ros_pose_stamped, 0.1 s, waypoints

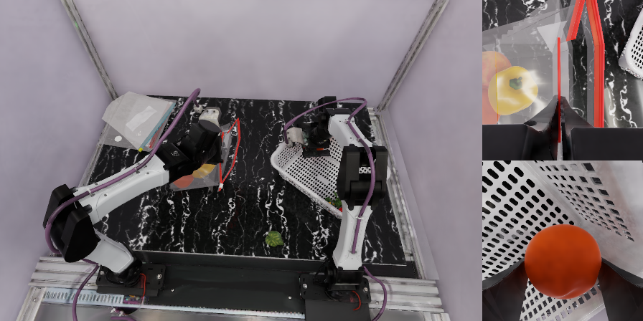R 484 -270 79, 26 25 -93, 93 19 31, 72. L 340 61 221, 79 -23 -57, -17 -97 16, 2. Camera -188 -42 967, 55 4 -83, 6 -100 0
right_pose: {position: {x: 0.4841, y: -0.2699, z: 0.0791}, orientation: {x: 0.609, y: 0.771, z: 0.182, w: 0.028}}
right_gripper: {position: 0.0724}
left_pose: {position: {x: 0.3398, y: 0.0613, z: 0.2209}, orientation: {x: 0.886, y: -0.037, z: 0.448, w: 0.112}}
left_gripper: {position: 0.0015}

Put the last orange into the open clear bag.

right_pose: {position: {x: 0.4642, y: -0.2442, z: 0.1044}, orientation: {x: 0.622, y: 0.751, z: 0.219, w: -0.026}}
right_gripper: {position: 0.0323}
left_pose: {position: {x: 0.3388, y: 0.0609, z: 0.2192}, orientation: {x: 0.887, y: -0.036, z: 0.446, w: 0.113}}
left_gripper: {position: 0.0000}
